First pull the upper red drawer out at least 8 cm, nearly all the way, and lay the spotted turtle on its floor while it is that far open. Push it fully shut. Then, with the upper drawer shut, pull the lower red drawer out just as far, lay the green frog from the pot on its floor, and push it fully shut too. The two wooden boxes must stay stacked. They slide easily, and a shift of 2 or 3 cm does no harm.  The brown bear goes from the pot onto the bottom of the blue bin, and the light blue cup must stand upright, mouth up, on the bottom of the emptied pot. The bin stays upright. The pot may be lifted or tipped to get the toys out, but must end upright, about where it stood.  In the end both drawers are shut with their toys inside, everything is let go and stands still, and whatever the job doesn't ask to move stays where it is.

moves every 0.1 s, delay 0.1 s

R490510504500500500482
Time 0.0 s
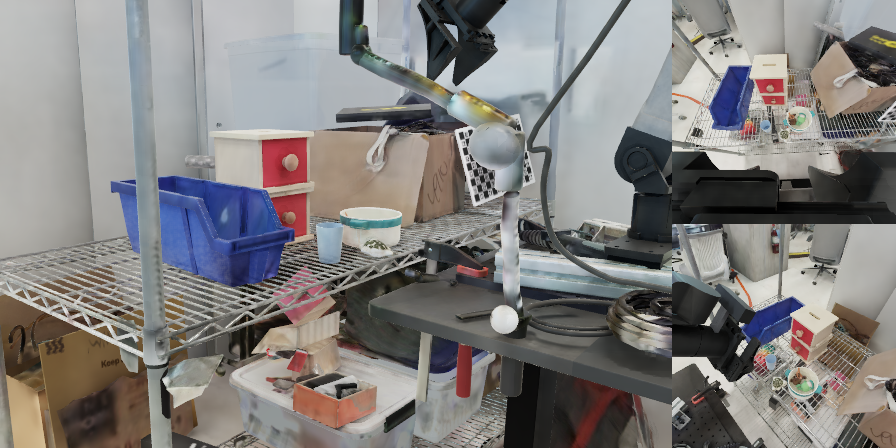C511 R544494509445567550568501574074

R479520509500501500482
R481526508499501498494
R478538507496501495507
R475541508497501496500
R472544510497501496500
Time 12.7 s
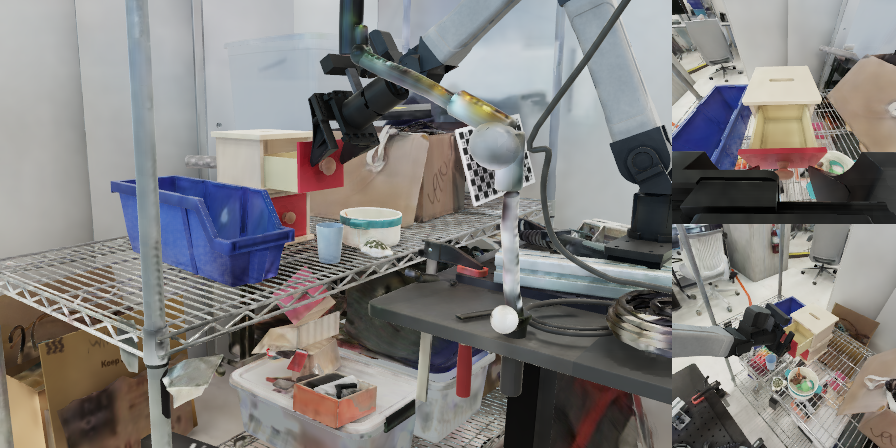C511 R496529531437548561570500572074

R499507499500498498500
R499507498500497498500
R508505491499498497500
R517503483498499496500
R531502481496500495500
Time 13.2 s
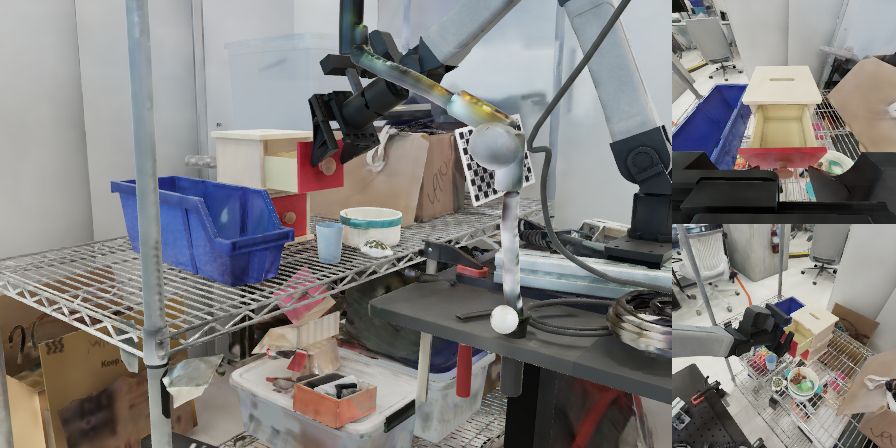C511 R498530530438550561569498572074

R537496484495501496500
R536504491494501495500
R534516495492501493500
R534528499490501491500
R532536500490501490500
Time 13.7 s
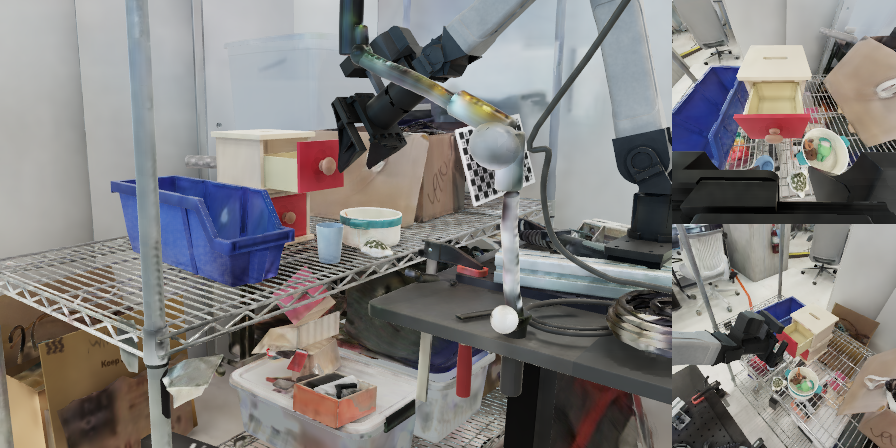C511 R512534525444561556570498571074

R526535501491500491500
R522536500491500492500
R519536498492500492500
R515539497493500492500
R511538497494500493500
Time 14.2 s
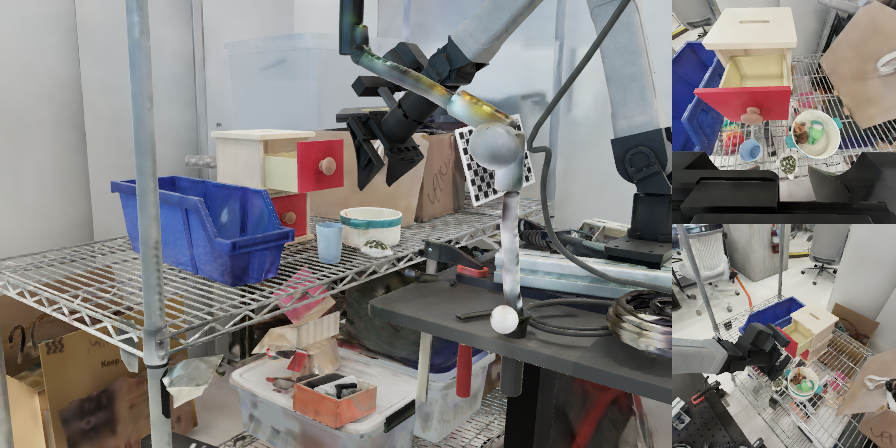C511 R518541527449568553571498571074

R509536499494500494500
R508532500495501496500
R507527501496501496500
R507524500497501497500
R504521501498501498500
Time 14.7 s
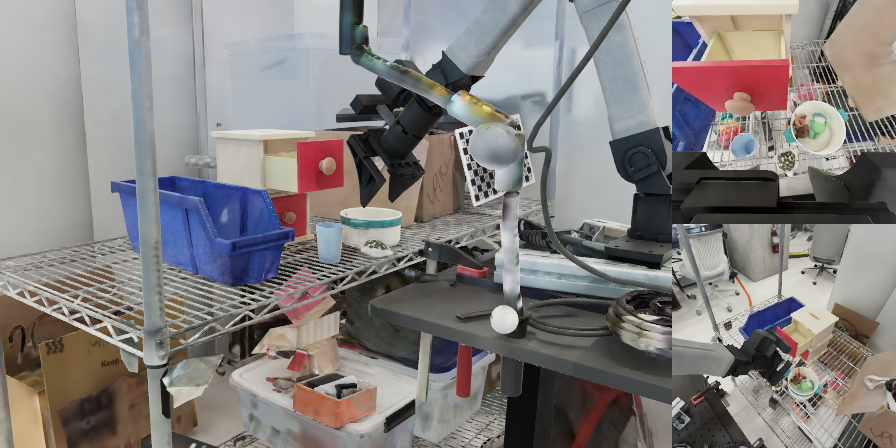C511 R519547527452571551571498571074

R502519503498501499500
R502519503499501499500
R503518502
R505517500498501498500
R507517499497501497500
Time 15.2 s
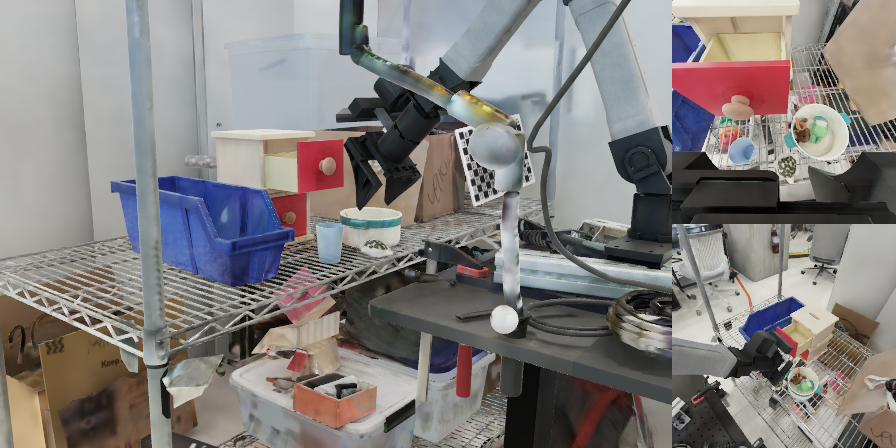C511 R517548528450569552571498571074

R507517499497501497500
R507517499497501497500
R507517499497501497500
R506514499497500498500
R504508499
R501503499
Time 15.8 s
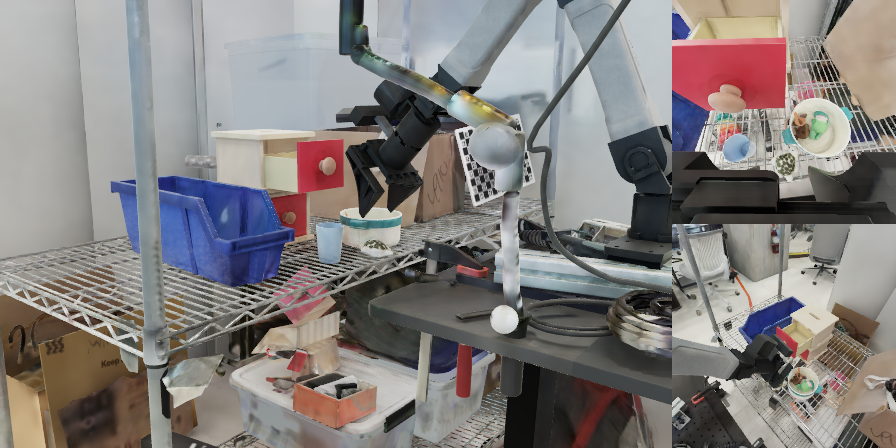C511 R519552528452571551571498570074

hold
hold
hold
hold
R499511500
